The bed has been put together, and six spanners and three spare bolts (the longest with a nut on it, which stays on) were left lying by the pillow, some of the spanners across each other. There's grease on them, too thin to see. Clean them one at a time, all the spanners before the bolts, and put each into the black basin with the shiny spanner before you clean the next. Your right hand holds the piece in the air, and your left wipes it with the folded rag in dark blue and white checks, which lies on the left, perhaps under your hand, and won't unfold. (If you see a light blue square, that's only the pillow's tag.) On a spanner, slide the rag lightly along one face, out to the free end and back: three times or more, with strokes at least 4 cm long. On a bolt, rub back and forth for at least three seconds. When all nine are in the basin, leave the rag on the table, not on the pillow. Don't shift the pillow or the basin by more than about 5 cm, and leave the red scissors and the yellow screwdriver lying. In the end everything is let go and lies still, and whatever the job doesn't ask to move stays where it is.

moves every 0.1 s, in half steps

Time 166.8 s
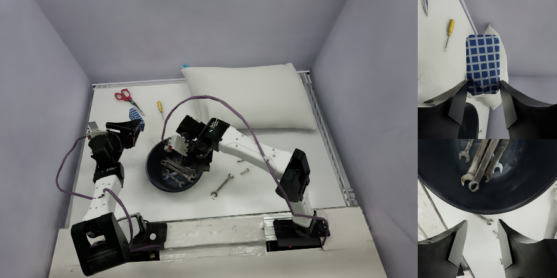C562 R492706334469595501507501600049 L428695371509524597525406521051

R575484481498438514500
R571492480497436516500
R565506480497436516500
R560518481497436516500
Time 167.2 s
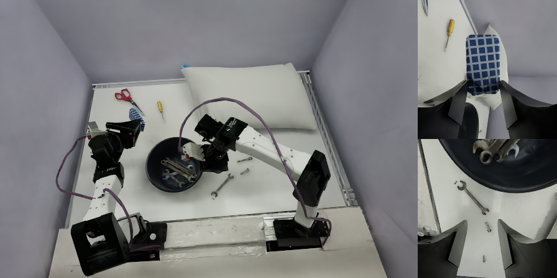C562 R505708331468594490479503598049 L428695371509524597525406521051

R552534480498436514500
R543542482497436516500
R531546486497438516500
R520542489497446516500
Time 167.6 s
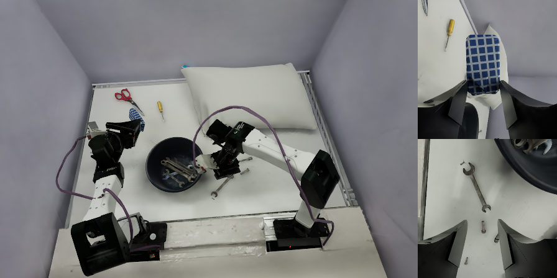C562 R513715329470593480455504589049 L428695371509524597525406521051

R511532491499454516500
R503518490498468514500
R501516490497474511500
R500512492495478511500
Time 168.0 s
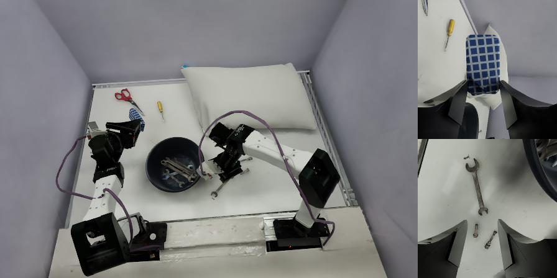C562 R514720329470593476439501579049 L428695371509524597525406521051

R505518491493480508500
R508520488492482506500
R508522488490484505500
R507524485491486503500
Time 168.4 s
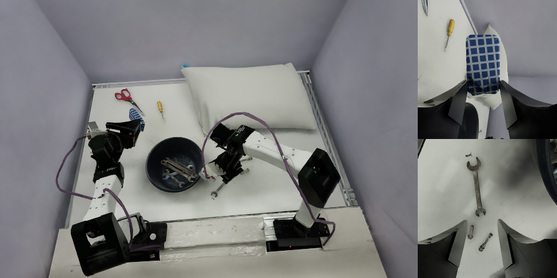C562 R515723330470592475431498573049 L428696371509524597525406521051

R508524486489486503500
R508524486489490501500
R506518487489494501500
R506514487489498501500
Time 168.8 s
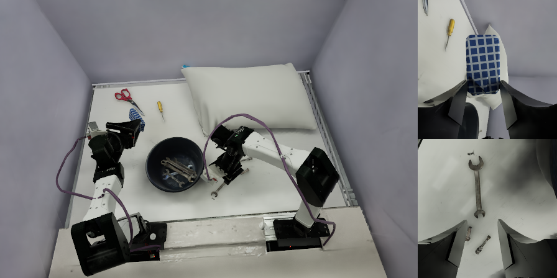C562 R515725330471592474427497569049 L428696371509525596525406522051

R506510487487500500500
R507510485487500500500
R507508485487500500500
R507508483487502500500
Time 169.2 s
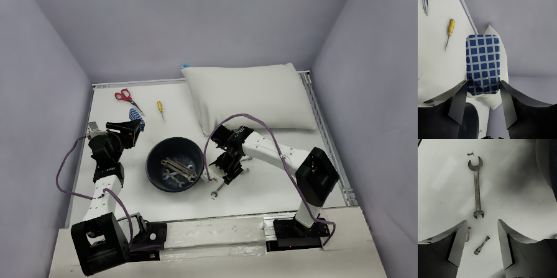C562 R515725330470592473427496568049 L428696371509525596525406522051

R508508486488502498500
R506506487490502499500
R504502493
R504498493
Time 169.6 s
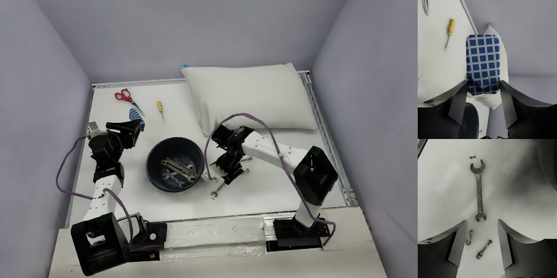C562 R515726329469590470428499569049 L428696371509525596525406522051

R504498495
R503498497
hold
hold
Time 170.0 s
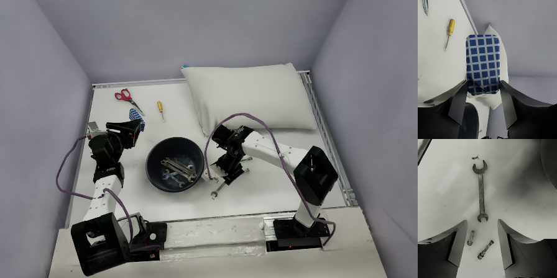C562 R516726328470590468428500569049 L428696371509525596525406522051

hold
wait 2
R501518498504498499500
R501538496505498497500
R501552496506498495500
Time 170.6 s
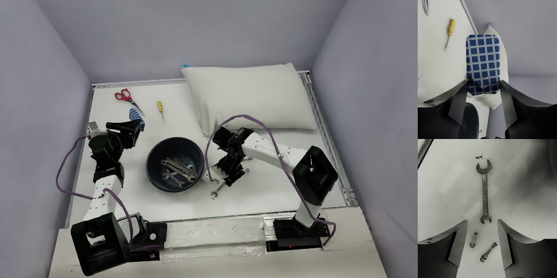C562 R517729327472590467428503569049 L428696371509525596525406522051

R495552503509498498500
R491546510511498499500
R490542512511498499500
R490532514511498499500
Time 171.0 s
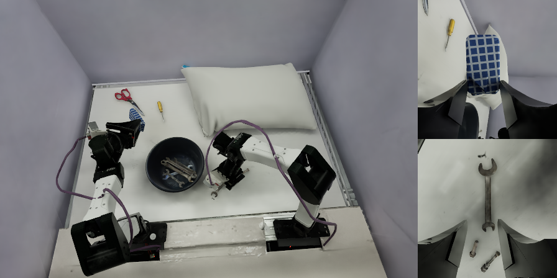C562 R518735326473590467427503568049 L428696371509525596525406522051

R490528514511500499500
R492526512508500500500
R493526510508500500500
R495526509506500500500
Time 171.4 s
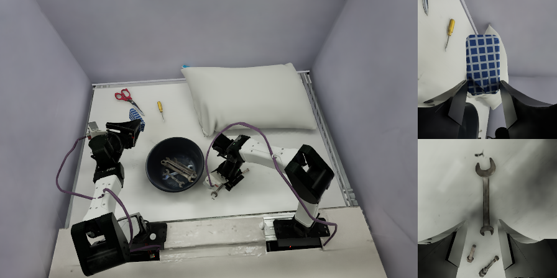C562 R517738326472591468427501568049 L428696371509525596525406522051

R493526508506500500500
R493520510506500500500
R493514508507500498500
R493510508507500498500
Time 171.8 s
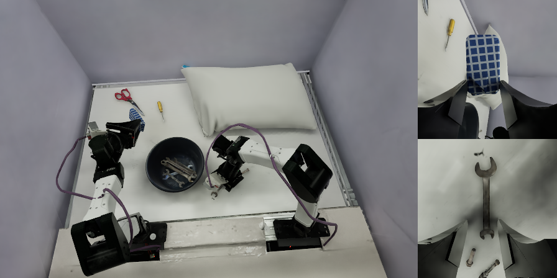C562 R517740326472591468427502568049 L428696371509525596525406522051

R496508507507500498500
R496508507507500498500
R496508507507500498500
R498508506
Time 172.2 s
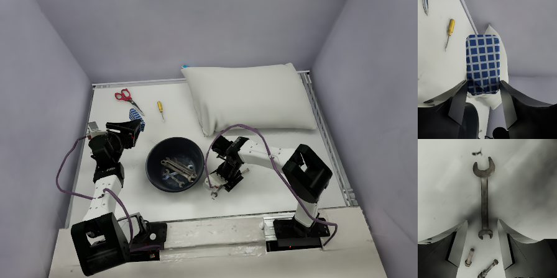C562 R517740327473591470426501568049 L428696371509525596525406522051

R499506504
R501504504
R501504504
R501504504
R501504504
R501504504
R499504504
R499504504
R501504504
R501504504
R501504504502500499460
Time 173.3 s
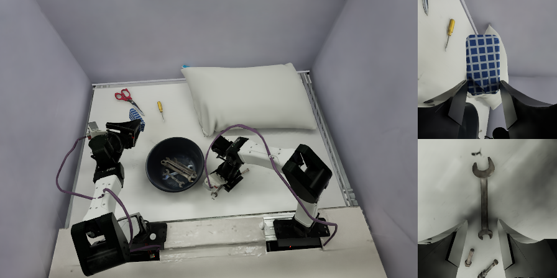C562 R517740327473591470427500568043 L428696371509525596525406522051

R501504504502500499460
R501504502501500498462
R505504497499500498488
R505504497499500498489
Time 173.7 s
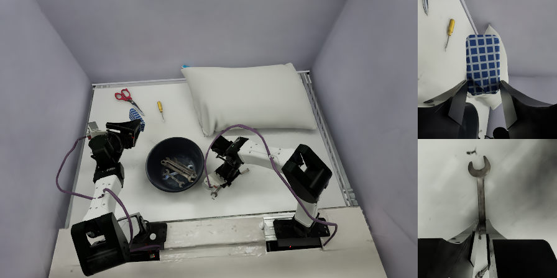C562 R516740328472592472427499568011 L428696371509525596525406522051

R505504497499500498490
R505504497499500498490
R505482497
R503460497
R505440497499516498490
R502422501500532500490
R491408508503546505490
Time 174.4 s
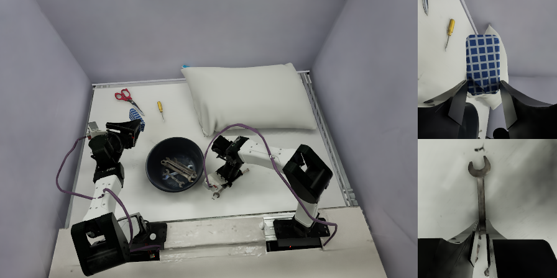C562 R519738326476592471432505573011 L428696371509525596525406522051

R486394512507554511490
R483390516507556512490
R487392515507558512490
R491396516507558511490
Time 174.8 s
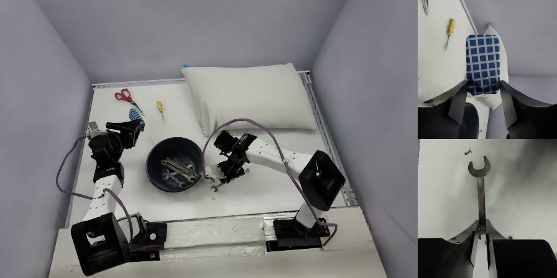C562 R519728326470593479453504588011 L428696371509525596525406522051

R495398515507560511490
R497396516507560511490 L524500489500508500490
R499396516507560512490 L551500478500516500490
R501402517507554512490 L575498466500522500490
